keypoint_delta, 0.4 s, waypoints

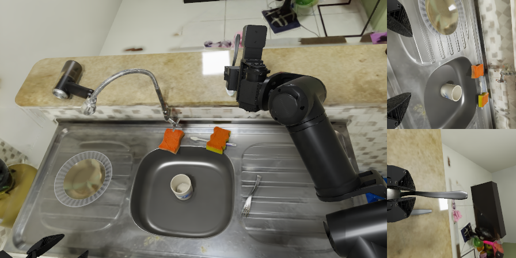R 51 558 577, -9 55 83, 98 18 -1, 10. L -434 741 129, 38 59 72, 89 -1 -46, 92. Camera 979, -11 83 55, 99 13 0

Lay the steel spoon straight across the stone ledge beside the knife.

R491541530513503498494500498
